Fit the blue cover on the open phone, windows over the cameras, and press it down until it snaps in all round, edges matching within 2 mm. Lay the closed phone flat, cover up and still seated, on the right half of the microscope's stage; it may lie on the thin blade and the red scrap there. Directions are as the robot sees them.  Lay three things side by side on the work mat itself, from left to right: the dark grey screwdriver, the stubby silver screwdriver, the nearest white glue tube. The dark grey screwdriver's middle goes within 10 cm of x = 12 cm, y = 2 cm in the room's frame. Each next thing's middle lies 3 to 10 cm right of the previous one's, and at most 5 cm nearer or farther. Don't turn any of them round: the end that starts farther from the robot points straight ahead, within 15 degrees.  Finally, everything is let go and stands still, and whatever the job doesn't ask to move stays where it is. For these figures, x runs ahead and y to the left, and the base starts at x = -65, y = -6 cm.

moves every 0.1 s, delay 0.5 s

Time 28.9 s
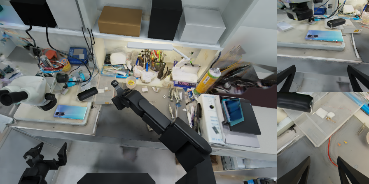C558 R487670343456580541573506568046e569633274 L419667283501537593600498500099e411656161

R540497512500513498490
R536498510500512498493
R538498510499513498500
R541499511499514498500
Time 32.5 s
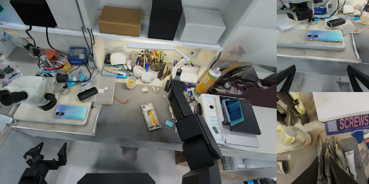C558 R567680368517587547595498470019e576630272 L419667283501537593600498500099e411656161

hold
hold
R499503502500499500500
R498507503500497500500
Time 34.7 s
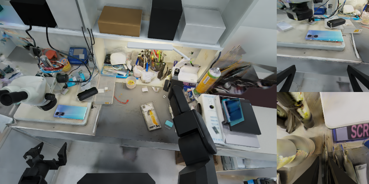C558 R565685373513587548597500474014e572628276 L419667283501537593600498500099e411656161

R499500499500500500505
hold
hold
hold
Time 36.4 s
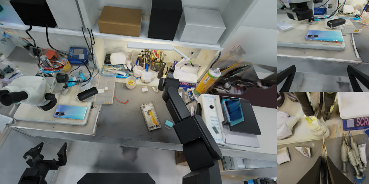C558 R552671365510587549598501479010e576631271 L419667283501537593600498500099e411656161

R467504478500495499500
R474504484500496501500
R474502486500495501500
R474501483500496500500
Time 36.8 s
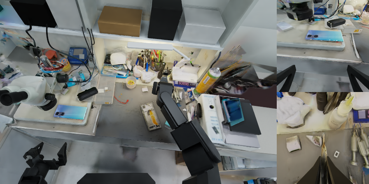C558 R543671358509586550598500482010e575634269 L419667283501537593600498500099e411656161

R465504479500495500500
R473505484500496500500
R475503485500496500500
R476502483500497500500
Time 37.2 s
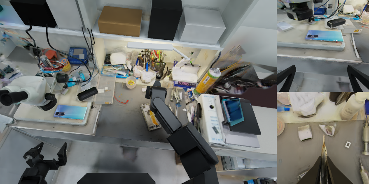C558 R535672353507586550599500487010e574637268 L419667283501537593600498500099e411656161

R465504479500495501500
R473504484499496501500
R475503484499496500500
R476502483501497499500e493499505
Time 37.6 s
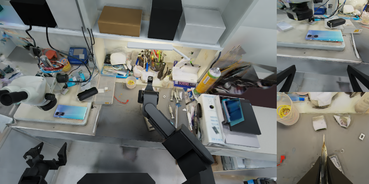C558 R525672347505586550600499491010e570639268 L419667283501537593600498500099e411656161

R465503479500495501500e489500506
R474501486500495500500
R475496489501496501500
R474498485501497500500
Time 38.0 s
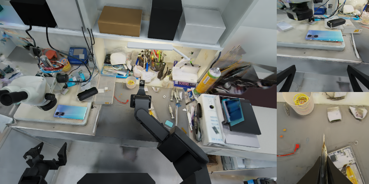C558 R514674340503586550600499495010e566641268 L419667283501537593600498500099e411656161

R465499481501495500500
R474500486500495501500e490495509
R480504490500497501500e492495509
R484503494502498498500
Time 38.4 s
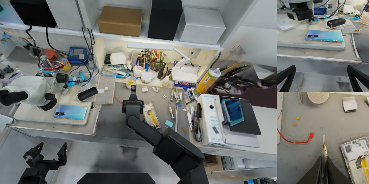C558 R505675335501587549600499499010e562642270 L419667283501537593600498500099e411656161

R483505493501498499500
R484504494
R494509498
R500513501e498500501
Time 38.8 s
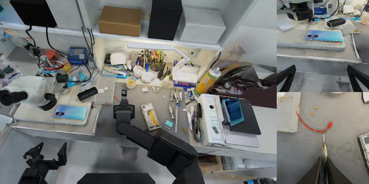C558 R493677328497587549600500505010e557643272 L419667283501537593600498500099e411656161

R499517498e497501500
R498513498
R498509500
R499508499
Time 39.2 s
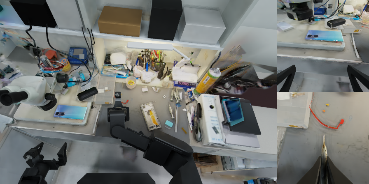C558 R487677327496586551600501507010e554643273 L419667283501537593600498500099e411656161

R501510497
R501511497
R501512498
R501509498
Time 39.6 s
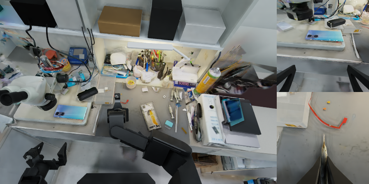C558 R486681327497586551600500507010e553643273 L419667283501537593600498500099e411656161

R502506499
R502504499
R501504499499501500514
R501503499499500500514
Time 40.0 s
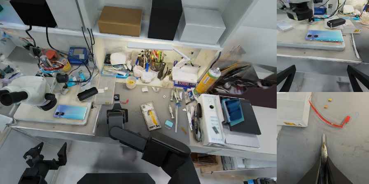C558 R486683326497586551600500507010e552644272 L419667283501537593600498500099e411656161

R501503499499500500509
R502503499
R502502499
hold
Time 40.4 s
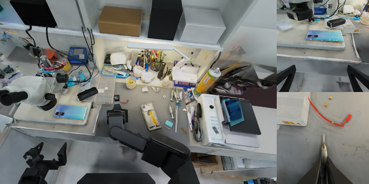C558 R486684326497586551600499507018e552645272 L419667283501537593600498500099e411656161

hold
hold
hold
hold
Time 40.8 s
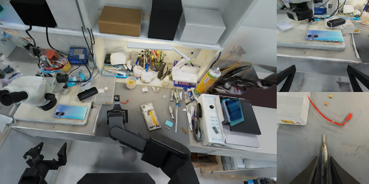C558 R486685326497587550600500507023e552645271 L419667283501537593600498500099e411656161

R501487500
R501474500
R512466506504499500506
R526467509504499500506
R534481506
R535487506
R534490504e534484497
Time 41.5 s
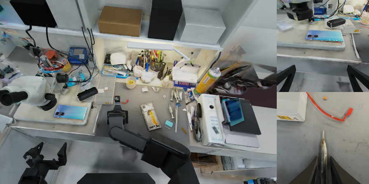C558 R486683324497589546600500506023e554644272 L419667283501537593600498500099e411656161

R542492504e540482493
R533491506503500498500
R527491504
R531491503
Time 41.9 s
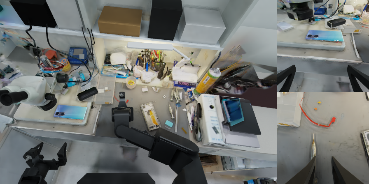C558 R494676325497588548600500507028e562639273 L419667283501537593600498500099e411656161

R545492503
R535498500
R529498499499501499500
R530496500
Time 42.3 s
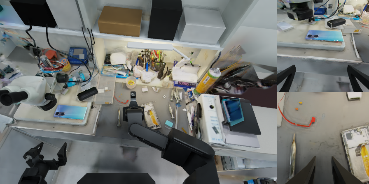C558 R505675326496588548600501508028e573635270 L419667283501537593600498500099e411656161

R545494502
R535497500
R530497499
R531496500
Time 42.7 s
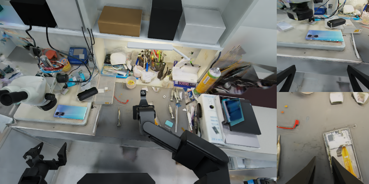C558 R519674327495588547600501508028e584631264 L419667283501537593600498500099e411656161

R545495501
R535496501
R531497500500501499500
R534498500
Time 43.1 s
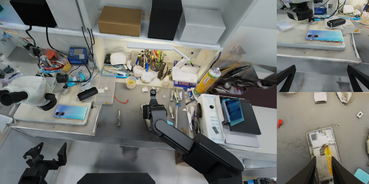C558 R529673328495588547600501508028e591628259 L419667283501537593600498500099e411656161

R550498501499502497500
R539498502499503497500
R528503504500503498500
R521508504
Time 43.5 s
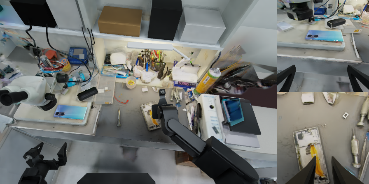C558 R539672328493588548599502510028e598625253 L419667283501537593600498500099e411656161

R527510504
R527507504499502498500
R518506504
R511507504
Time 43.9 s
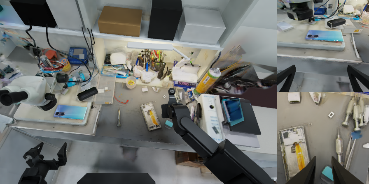C558 R551672330494588547600502510028e603621249 L419667283501537593600498500099e411656161

R507507503e498506499
R504508503e497507499
R500509504
R496508504
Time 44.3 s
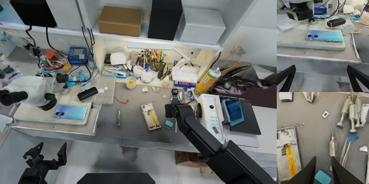C558 R557675331495588547600501509028e603621247 L419667283501537593600498500099e411656161

R497506504
R499504502
R498502501
R497501501
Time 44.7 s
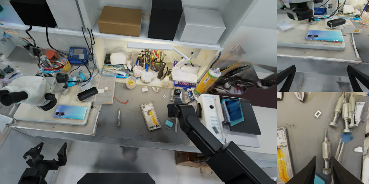C558 R560678332496589546600500507028e603622247 L419667283501537593600498500099e411656161

R497501501
R497501501
R497501501
R498500501
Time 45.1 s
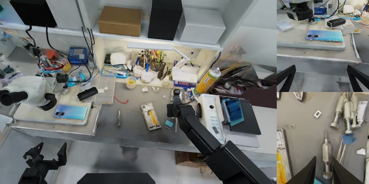C558 R560679333496589546600500507028e602622247 L419667283501537593600498500099e411656161

hold
hold
hold
R499501501498500497505
R499502502495499494505
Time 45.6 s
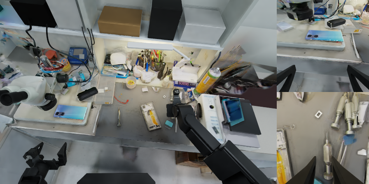C558 R559679333496588547600500507028e602623248 L419667283501537593600498500099e411656161

R496500505493498492500
R499496509492499490500
R499498509491499490500
R500500508491499490500
R501501506494500493500
R501500506497500496500
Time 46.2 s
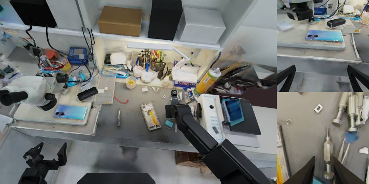C558 R559681333505592538599491510032e599622253 L419667283501537593600498500099e411656161

R503502504
R502503506
R502502505e499494506
R501503504e499493506
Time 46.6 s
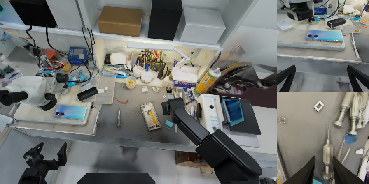C558 R559682334515595528597481512032e596621259 L419667283501537593600498500099e411656161

R503501504
R505501503
R502500502
hold
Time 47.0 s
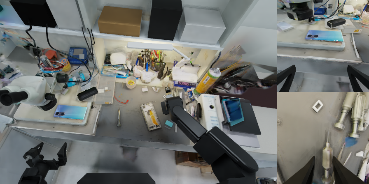C558 R559685335517595526597480513032e595621261 L419667283501537593600498500099e411656161

R499498501500500500495
R499498501500500500495
R499498502500500501490
R499497502501500501490
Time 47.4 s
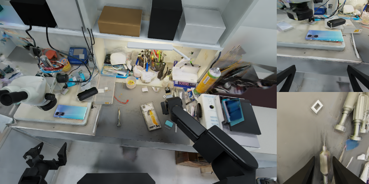C558 R560686336518595527597478513032e594620262 L419667283501537593600498500099e411656161

R500497502501501500490
R500498501500500500490
R499498502500500500495
R500498501501500500495
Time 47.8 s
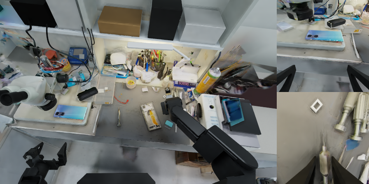C558 R560686336517595526597479513024e594620262 L419667283501537593600498500099e411656161

R500500500500500500495
R501500499500500500505
hold
hold
